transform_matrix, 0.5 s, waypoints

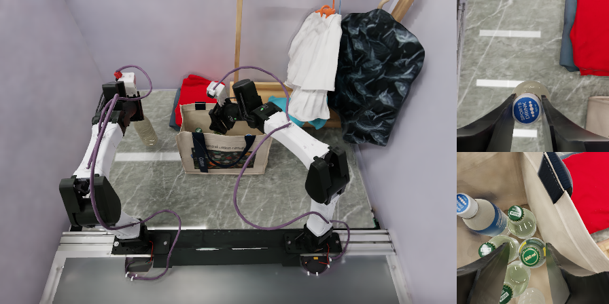R 382 45 227, 34 79 -51, 92 -40 -1, 47. L 432 336 225, 81 5 -59, 6 -100 0, 30. Camera -176 10 961, 51 -1 -86, -1 -100 1
right matrix: 0.214 0.916 0.339 0.382 0.466 -0.401 0.788 0.045 0.858 -0.011 -0.513 0.227; gripper: 0.047
left matrix: 0.585 0.063 0.809 0.432 0.034 -0.998 0.053 0.336 0.811 -0.003 -0.585 0.225; gripper: 0.030

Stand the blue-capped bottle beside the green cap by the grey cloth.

right matrix: 0.215 0.916 0.339 0.382 0.467 -0.401 0.788 0.045 0.858 -0.011 -0.514 0.227
left matrix: 0.593 0.069 0.803 0.429 0.037 -0.998 0.058 0.336 0.805 -0.005 -0.594 0.204; gripper: 0.000
